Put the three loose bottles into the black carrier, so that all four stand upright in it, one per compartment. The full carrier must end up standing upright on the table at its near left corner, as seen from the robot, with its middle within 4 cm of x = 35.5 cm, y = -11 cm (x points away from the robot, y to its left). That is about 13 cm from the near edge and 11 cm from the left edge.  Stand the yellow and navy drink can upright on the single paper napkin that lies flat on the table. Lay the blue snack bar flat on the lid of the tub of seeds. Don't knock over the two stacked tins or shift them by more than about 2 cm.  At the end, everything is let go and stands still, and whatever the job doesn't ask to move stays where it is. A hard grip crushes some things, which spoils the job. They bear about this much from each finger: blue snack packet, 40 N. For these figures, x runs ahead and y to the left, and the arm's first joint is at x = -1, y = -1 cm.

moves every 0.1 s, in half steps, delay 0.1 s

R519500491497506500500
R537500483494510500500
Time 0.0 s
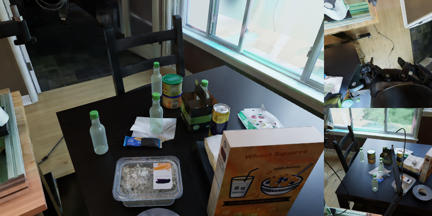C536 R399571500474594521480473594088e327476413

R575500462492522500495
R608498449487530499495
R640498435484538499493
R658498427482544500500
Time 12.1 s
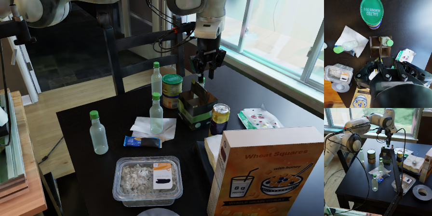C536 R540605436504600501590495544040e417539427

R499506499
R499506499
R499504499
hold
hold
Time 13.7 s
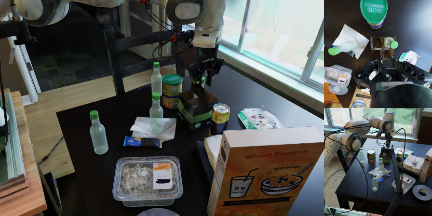C536 R538613436503600501589497546040e416539428

R483536507
R488514508
R491498510
R492492509
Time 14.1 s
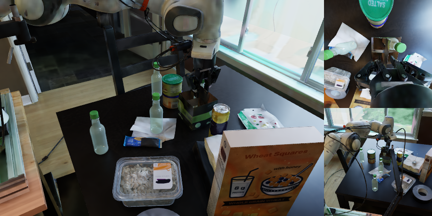C536 R537621435502600500588498547040e416538429

R493492510
R492492509
R486498509
R479510505
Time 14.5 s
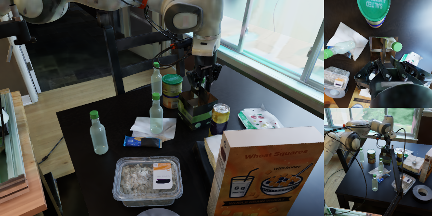C536 R539617437505600501588495547040e416536429

R477522501502502507460
R479530497502502507460
R486528495502502504464
R494518497500502503473
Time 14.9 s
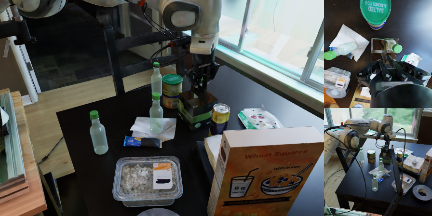C536 R536618437503600501588496547022e415534430

R500506500501500501483
R504496501501500499492
R504494501
R504494501
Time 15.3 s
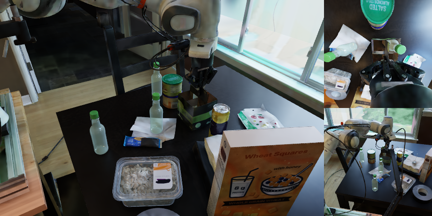C536 R535620436503600501588497547003e415534430

R504472501
R504452501
R504410501500492500497
R500376500501486501498
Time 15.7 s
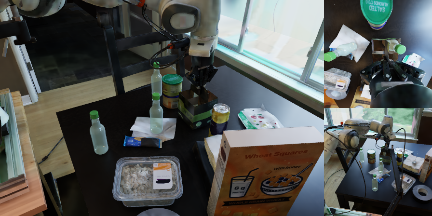C536 R536618437503600501588496547003e415533430

R497342497499476501498
R497320494499468499497
R476318494499460501498
R454324494497454503497
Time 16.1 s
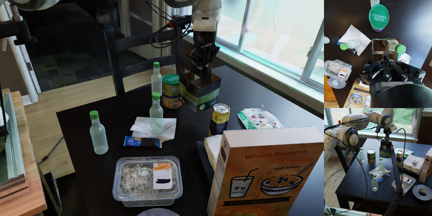C536 R535592438504600504580494559003e412526429

R427362494496456504497
R423408493493466505497
R388430493492464506498
R353460496492462506498
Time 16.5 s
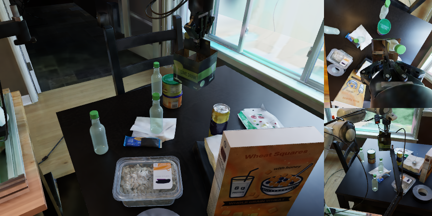C536 R529575439504600505568494573003e407515428

R374478496493470505498
R343494495495470506497
R318518492493468507498
R306518491493464502497
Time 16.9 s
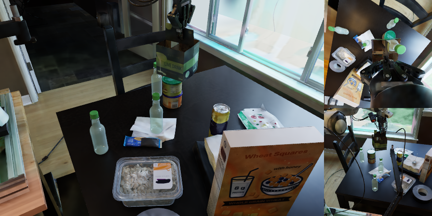C536 R514568440502600505555495583003e392498428

R290512494494462500498
R276514494496462502498
R270526492494460503497
R277530490494460500498
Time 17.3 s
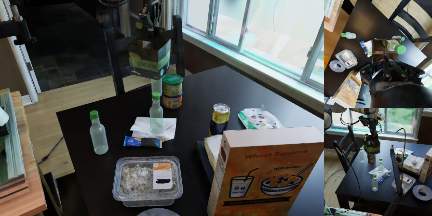C536 R488568442499600505539495592003e371483425

R298536490494458495497
R313542492497456492498
R332564491498456490498
R349582491498456490497
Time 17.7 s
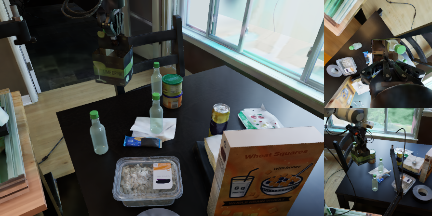C536 R458576443495600505518496598003e348476420

R374606491498458490497
R393620493498458490497
R422624494498464490498
R443622494497470492498
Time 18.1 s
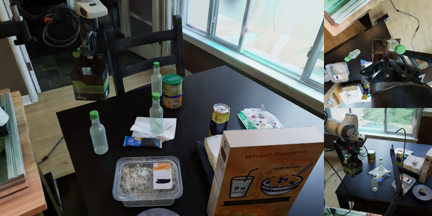C536 R436594443495600505497495600003e335476416

R476606494497480492497
R501592493498488493497
R521566495498492493497
R532548497498496496497
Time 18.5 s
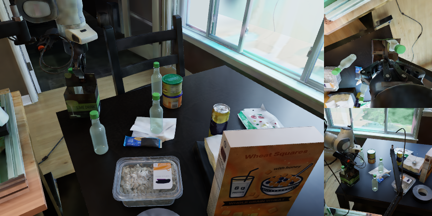C536 R426614443497600505487495599003e337476417

R537530498
R538520502
R537508504
R537498504
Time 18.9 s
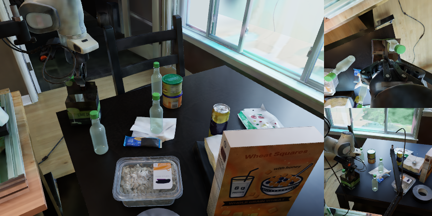C536 R426619442496600504486496599003e343476419

R537492504
R537490504
R536490502
R534490504
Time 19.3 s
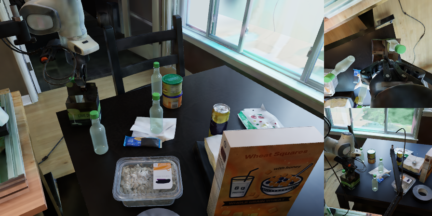C536 R426620442497600504486496599003e344476419

R531490504
R524494503
R514498502
R506500500
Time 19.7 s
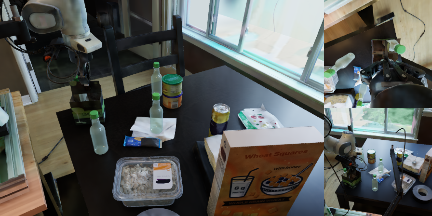C536 R430618443499600504486496599003e345476419

hold
hold
R496498499
R496498499
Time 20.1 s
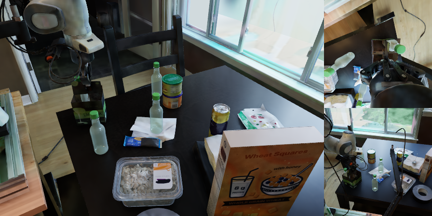C536 R431619443498600504486496599003e346476419

R496498499
R496498499
R496498499
R496498499
R496498499
R496498499
R496498499
R496498499
R496498499
R496498499
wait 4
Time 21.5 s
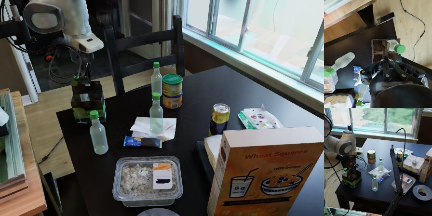C536 R431619443498600504486496599003e346476419

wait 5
R503506500
R503512500
R503512500
R503512500
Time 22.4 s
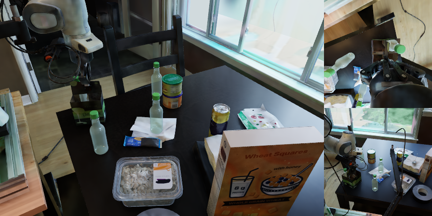C536 R430619443498600504486496599003e345476419

R506510500499500499534
R507510501500500497534
R507508501500500497530
R507508501500500497521
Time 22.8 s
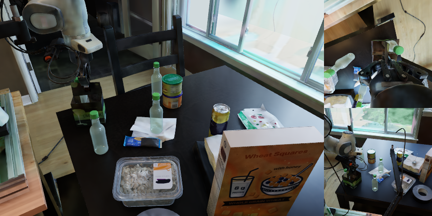C536 R430619442498600504485496599024e345476419

R507488501500500497512
R504466501
R507430490499488499500
R509398478500478500500
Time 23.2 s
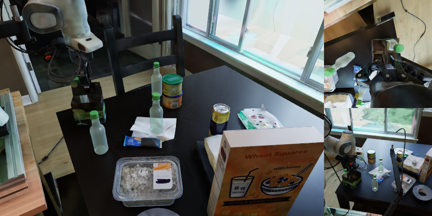C536 R431618443499600504484496599036e344476418

R515396454500454500500
R521408432500438500500
R521432417499424499507
R524450411497420500507
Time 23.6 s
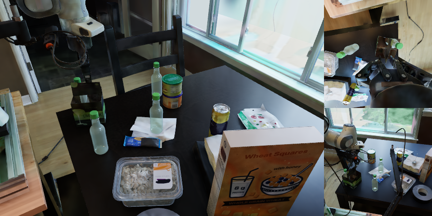C536 R434603435501600503458497591038e335476413

R525466410497416500508
R528472409497416503500
R529480408497414503505
R534486406497414503500
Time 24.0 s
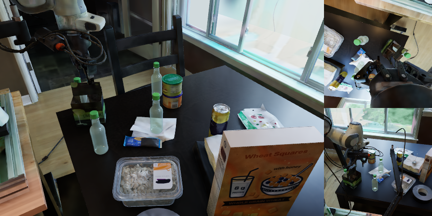C536 R438599422501600503424499565047e333476410

R536492406496414502500
R538498407494414503500
R539500409494414503505
R541502410494414503505
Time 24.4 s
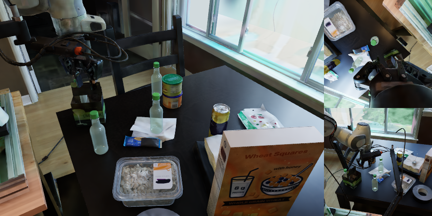C536 R441598409502600502405501532050e335476408

R540508417496420504505
R537516423495428506500
R530532449495450506500
R524544470496470504500
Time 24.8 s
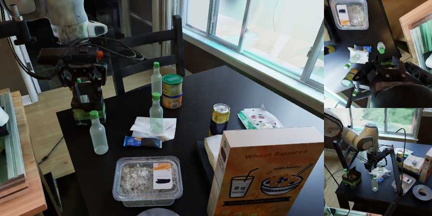C536 R445599397501600501400501493056e340476407

R519538491497486503500
R520526499500494500500
R519512503
R519504503
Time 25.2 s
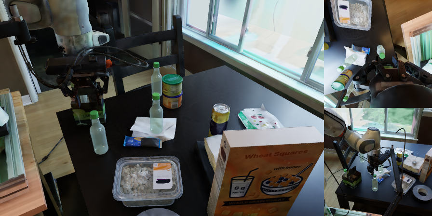C536 R446604394499600499401499484055e345477409

R517500502
R516498503
R514500502
R510502501
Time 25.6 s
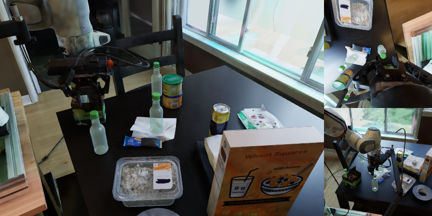C536 R447604394500600500401500484055e346477409

R506502500
hold
hold
hold
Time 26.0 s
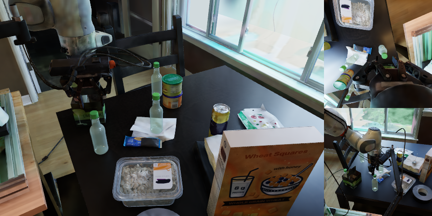C536 R448604394500600500401500484055e348477410

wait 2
R499520501
R499542501
R499562501
R494574500
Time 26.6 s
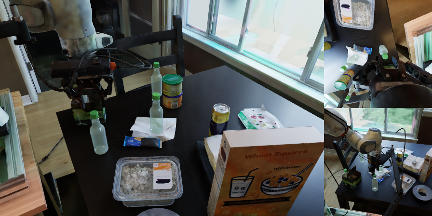C536 R449606394501600500401501484055e349477411

R493558502
R492538500
R493518502
R494506503
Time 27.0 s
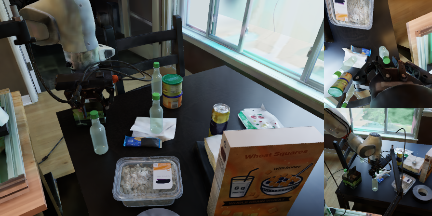C536 R449614394500600499401499484055e356478414

R494502503503500500460
R494500503503500500460
R494500503501500501460
R494500503500500500460
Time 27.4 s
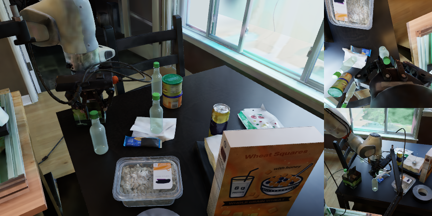C536 R449615394500600500401500484038e356478414

R494500503500500500467
R494500503500500500475
R493480505500500500475
R493460505500500500475
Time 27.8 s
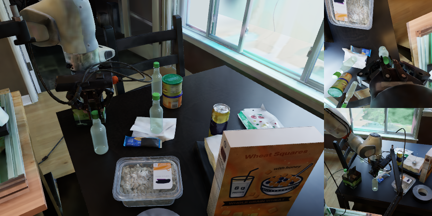C536 R449615394500600500401500484025e356478414

R485424516
R479390529
R466356550
R455334562
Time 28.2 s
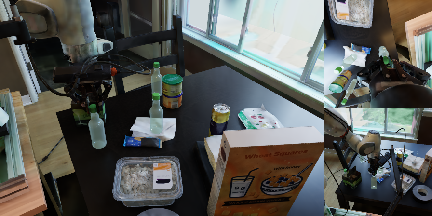C536 R447608397499600500402499482025e349477411

R445324566
R438324565
R429354573
R419382581496504499490
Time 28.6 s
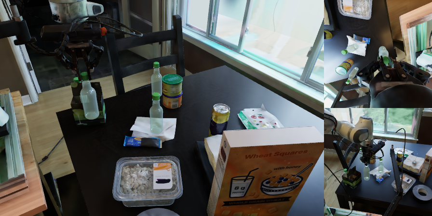C536 R440586410499600503402500481025e329478404

R416428583493506499490
R414462586493506499490
R425500577494506500490
R437522567494506500490
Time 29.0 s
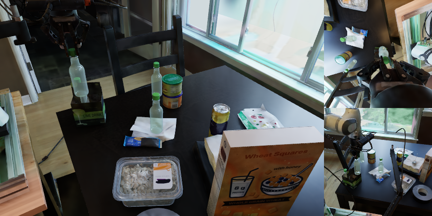C536 R428575426500600502402500481025e315481400

R457534547497506500490
R475536534499506499490
R492522517500506497490
R500508508500506497490
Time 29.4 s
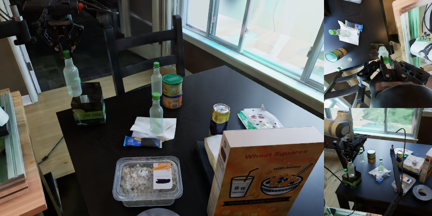C536 R422582432498600500402498481025e312482399

R507496504500508497490
R509490502500508497490
R509488502500506497490
R509488502
